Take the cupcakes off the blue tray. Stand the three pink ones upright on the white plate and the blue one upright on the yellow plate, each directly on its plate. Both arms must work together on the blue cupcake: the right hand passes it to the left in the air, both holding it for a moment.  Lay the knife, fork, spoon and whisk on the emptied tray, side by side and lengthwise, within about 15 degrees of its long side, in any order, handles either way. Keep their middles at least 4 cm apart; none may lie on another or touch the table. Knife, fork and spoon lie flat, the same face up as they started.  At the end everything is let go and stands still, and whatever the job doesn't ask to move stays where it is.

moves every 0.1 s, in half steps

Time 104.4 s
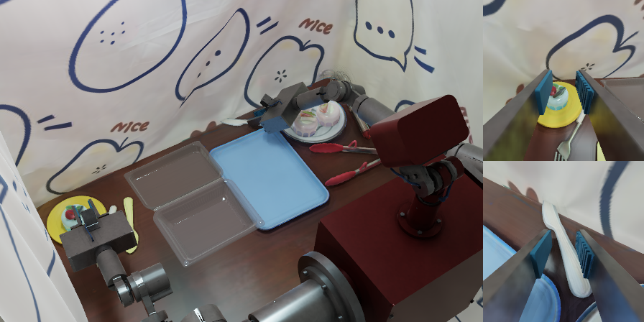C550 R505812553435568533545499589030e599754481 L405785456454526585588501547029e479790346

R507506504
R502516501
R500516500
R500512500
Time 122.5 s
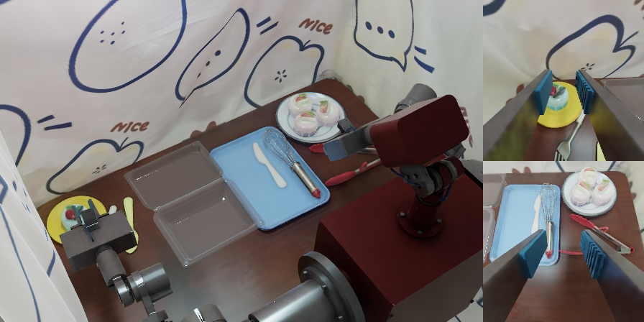C550 R555778497471581551586499551042e606770472 L405785456454526585588501547029e479790346

R539454494512500510500
R518476497506500506500e498500496
R504494498e498506489
hold
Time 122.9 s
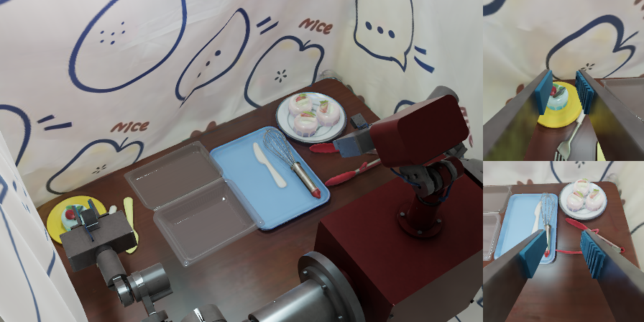C550 R560772497467577555586501551042e607770473 L405785456454526585588501547029e479790346

hold
hold
L502504504498502499500e498500503
L508514514494504494500e489496514
L516528527487508487500e478492527
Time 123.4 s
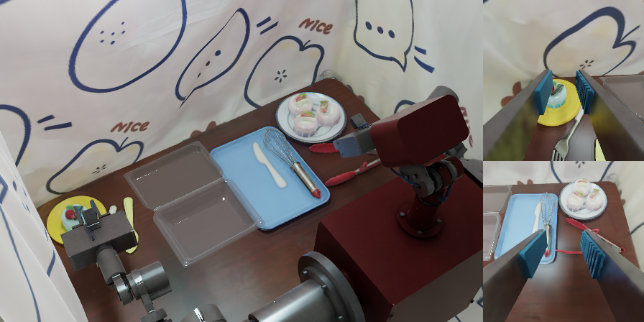C550 R560772497467577555586501551042e607770473 L406786457456528585589500546029e479790347

L527538536479512484500e469488537
L535542539473514483500e462482545
L541542536471518482500e457478549
L547536527468520482500e456472550
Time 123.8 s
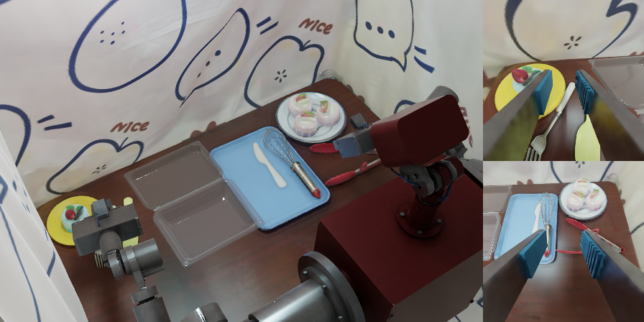C550 R560772497467577555586501551042e607770473 L413796465470549582593495537029e471787356

L549530517466520483500e455468552
L546524506466520486500e459466550
L540516497469518490500e463468543
L532510490475516491500e469470535
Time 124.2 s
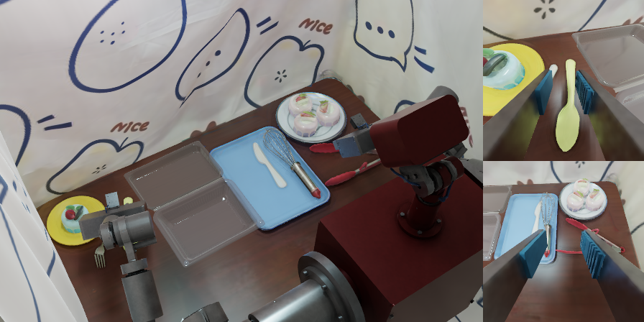C550 R560772497467577555586501551042e607770473 L424802466489572568597493524029e462780366

L524504489480512494500e477476526
L514502492488506497500e485484516
L506498499e496494507
hold
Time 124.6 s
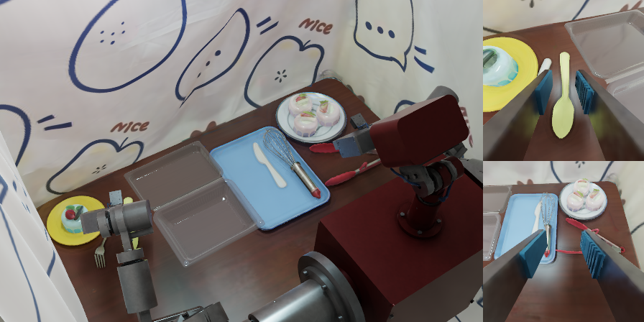C550 R560772497467577555586501551042e607770473 L426802465493577563598493520029e459777369

hold
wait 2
L501512503
L504524505
L505526508500498500500
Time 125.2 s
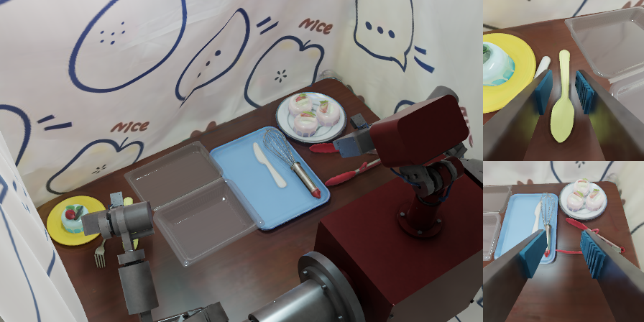C550 R560772497467577555586501551042e607770473 L427805465493577563598492520029e460778369

L506526509500496500500
L505522508
L503522507
L499524509
